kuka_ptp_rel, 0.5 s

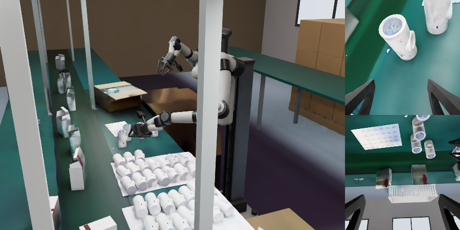R joints 48 78 111 -140 22 -67 -90, 281 -248 385, 58 2 -81, 0 100 3, 89. L joints -21 32 -44 -97 2 19 -23, 524 2 97, 50 -63 -60, -87 -38 -32, 65. Camera 905 1708 853, -32 -88 -34, -94 34 0

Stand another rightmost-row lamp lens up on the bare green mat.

L: PTP_REL {A1 -18.21, A2 0.89, A3 -20.57, A4 -2.45, A5 -15.60, A6 27.46, A7 -8.59}
L: GRIP(60.0)
